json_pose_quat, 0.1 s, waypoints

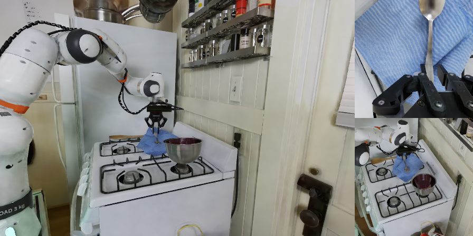R 657 237 81, 4 7 -100, -89 46 0, 26. Camera 76 -655 358, 63 75 -18, 77 -64 3
{"arm": {"position": [0.657, 0.237, 0.081], "rotation": [0.037, -0.518, 0.854, 0.021], "gripper": 0.026}}

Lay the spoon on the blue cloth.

{"arm": {"position": [0.657, 0.237, 0.084], "rotation": [0.037, -0.518, 0.854, 0.022], "gripper": 0.036}}
